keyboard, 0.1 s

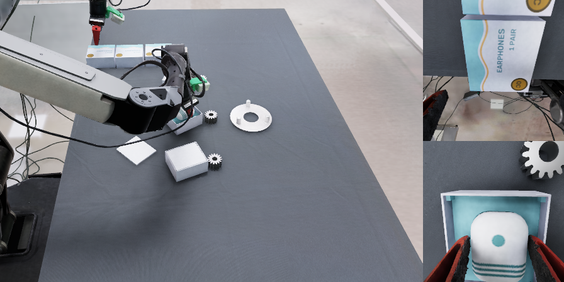R -57 767 901, 11 97 19, 59 9 -80, 46. L -391 705 1236, -17 99 -3, 11 -1 -99, 99. Camera 820, 3 71 71, 100 -4 0

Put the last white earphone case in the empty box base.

R> f1 z13
